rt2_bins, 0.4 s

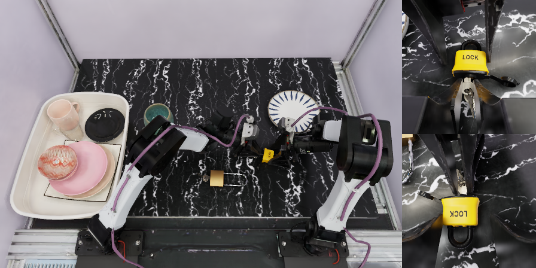R 305 -218 23, 15 89 -43, 96 -23 -14, 65. L 310 -170 28, -20 -95 -26, -98 22 -2, 18. Camera -176 11 962, 51 2 -86, 1 -100 -2

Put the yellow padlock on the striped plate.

0 128 129 128 128 128 128 63 125 127 128 128 129 127 255
